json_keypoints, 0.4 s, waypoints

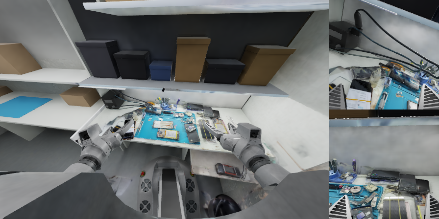R 215 -263 191, 93 -1 -37, -2 -100 -1, 119. L 220 264 188, 93 1 -36, 13 -94 31, 119. Base. Camera -108 25 590, 75 0 -66, 0 -100 -1
{"right": {"points": [103.1, -261.5, 234.7, 215.9, -193.4, 191.5, 213.7, -332.5, 190.3]}, "left": {"points": [108.1, 262.9, 231.2, 229.0, 198.6, 209.3, 210.8, 329.5, 166.0]}, "base": [0.0, 0.0, 0.000]}

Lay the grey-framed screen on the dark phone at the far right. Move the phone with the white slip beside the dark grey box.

{"right": {"points": [109.9, -254.2, 225.7, 216.6, -190.9, 179.4, 224.4, -302.4, 180.1]}, "left": {"points": [116.5, 265.1, 216.4, 234.3, 214.7, 181.7, 217.4, 322.8, 152.3]}}
